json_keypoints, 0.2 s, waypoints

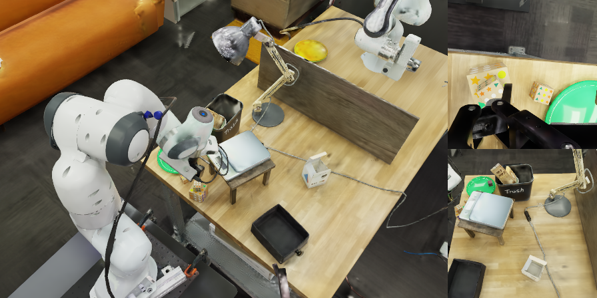R 359 111 133, -16 22 -96, -5 97 23, 85. Camera -133 -480 1295, 47 37 -80, 62 -78 0
{"arm": {"points": [377.8, 84.6, 248.7, 360.9, 59.9, 121.2, 356.1, 161.8, 145.2]}}

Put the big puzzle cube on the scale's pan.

{"arm": {"points": [375.6, 65.8, 261.4, 383.8, 17.7, 139.8, 361.1, 120.5, 143.1]}}
